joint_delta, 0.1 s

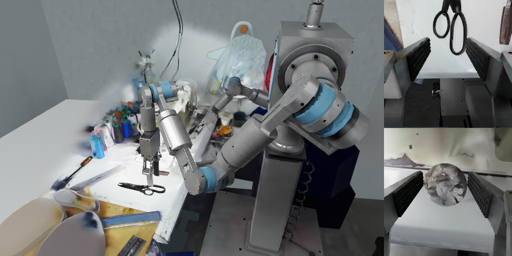R joints 96 -94 -99 -106 -5 75 3, 456 -200 14, 61 6 -79, 9 -100 0, 62. L joints -122 -92 131 -96 -22 118 -48, 474 227 83, 4 -3 -100, 0 -100 3, 49. Camera 123 890 754, 24 -82 -52, -96 -28 -1

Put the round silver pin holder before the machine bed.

R505496501480498522496459 L498501501500502496502499
